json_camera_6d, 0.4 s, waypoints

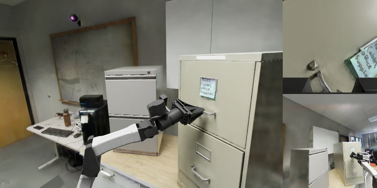R 258 78 687, 85 -39 35, -3 -70 -72, 20. Camera 779, -5 -97 -23
{"arm": {"position": [0.258, 0.078, 0.687], "rotation": [-0.523, -0.601, 0.605, -0.028, -0.697, -0.716], "gripper": 0.020}}

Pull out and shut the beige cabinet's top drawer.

{"arm": {"position": [0.239, 0.079, 0.677], "rotation": [-0.524, -0.615, 0.590, -0.020, -0.684, -0.730], "gripper": 0.000}}
